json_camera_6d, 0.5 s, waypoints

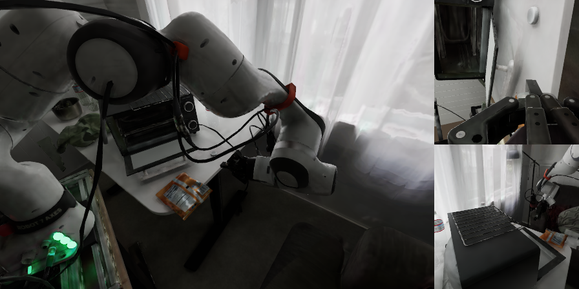R 26 72 708, -73 -5 68, 34 84 43, 0. Camera 565, -7 -78 -63
{"arm": {"position": [0.026, 0.072, 0.708], "rotation": [0.589, -0.541, 0.600, 0.338, 0.840, 0.425], "gripper": 0.000}}

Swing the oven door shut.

{"arm": {"position": [-0.042, 0.059, 0.775], "rotation": [0.617, -0.522, 0.589, 0.385, 0.853, 0.353], "gripper": 0.000}}
